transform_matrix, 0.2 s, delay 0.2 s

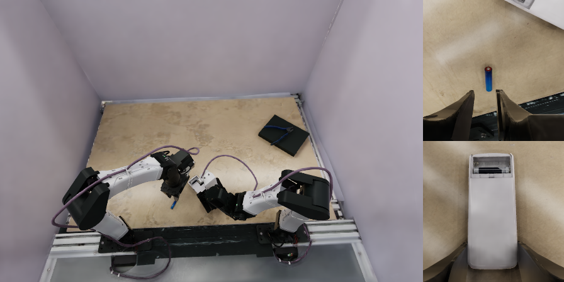R 165 -20 19, 62 51 -60, 63 -77 0, 54. L 159 121 55, 7 -3 -100, -46 -89 0, 29. Camera -182 -33 945, 56 -1 -83, -5 -100 -2
right matrix: 0.461 0.633 0.622 0.165 0.379 -0.774 0.507 -0.020 0.802 0.002 -0.597 0.019; gripper: 0.054
left matrix: 0.888 -0.455 0.070 0.159 -0.454 -0.890 -0.033 0.121 0.077 -0.003 -0.997 0.055; gripper: 0.029

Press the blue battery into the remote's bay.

right matrix: 0.474 0.645 0.599 0.160 0.407 -0.764 0.501 -0.025 0.781 0.006 -0.625 0.012; gripper: 0.014
left matrix: 0.889 -0.452 0.080 0.155 -0.450 -0.892 -0.040 0.121 0.089 -0.001 -0.996 0.046
